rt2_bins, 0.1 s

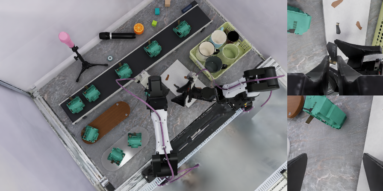R 239 1 71, 78 55 -30, 30 -75 -59, 82. L 295 54 164, 37 -41 -83, 6 -88 47, 9. Camera 138 300 1402, 15 -12 -98, -62 -78 0

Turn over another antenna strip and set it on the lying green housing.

0 129 133 124 117 120 122 3 130 129 124 143 128 129 238
